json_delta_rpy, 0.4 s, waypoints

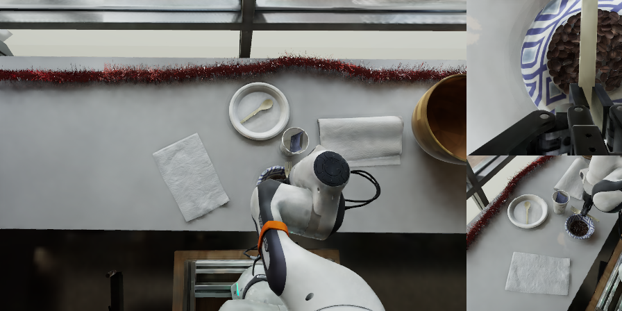R 330 -101 111, -1 0 -100, -8 100 0, 10. Camera 265 83 940, 19 0 -98, -1 -100 0

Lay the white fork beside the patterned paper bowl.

{"arm": {"position": {"x": 51.2, "y": 149.2, "z": -46.2}, "rotation": {"roll": 0.1, "pitch": -0.5, "yaw": -20.8}, "grip": 0.00}}
